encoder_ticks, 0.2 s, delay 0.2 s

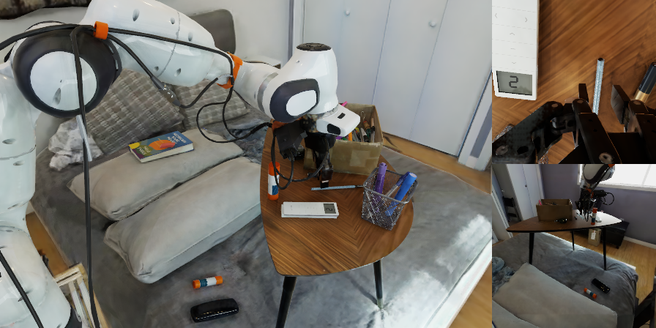R joints 7 21 -14 -101 2 130 27, 678 -87 37, 14 -9 -99, 54 84 0, 25. Camera 131 -523 575, 47 66 -58, 81 -59 -2
2122,2286,1886,893,2067,3528,2353,25

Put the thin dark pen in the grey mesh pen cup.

2117,2314,1890,903,2078,3546,2343,25
